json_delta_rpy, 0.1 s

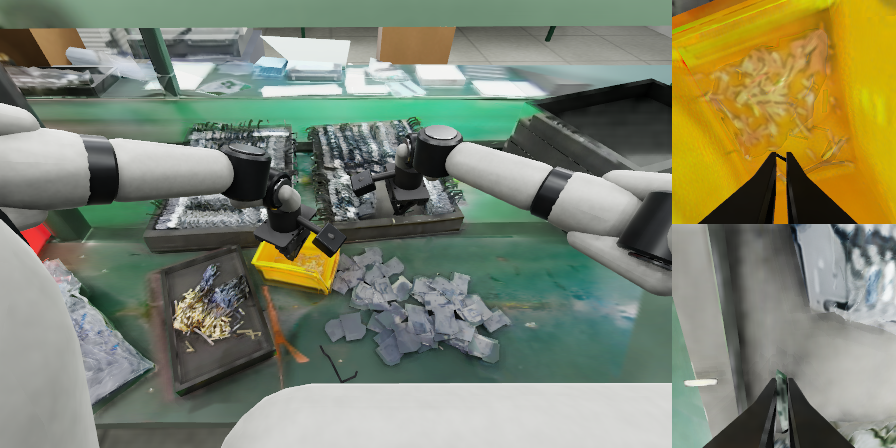R 584 -77 42, 10 2 -99, 99 12 10, 7. L 464 146 38, -1 0 -100, -87 50 1, 6. Base. Camera 64 62 535, 70 0 -72, 0 -100 0

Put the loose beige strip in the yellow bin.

{"right": {"position": {"x": -1.1, "y": 0.0, "z": -4.7}, "rotation": {"roll": 0.1, "pitch": 0.3, "yaw": -0.2}, "grip": 0.00}, "left": {"position": {"x": 0.4, "y": -0.7, "z": -0.2}, "grip": 0.00}}
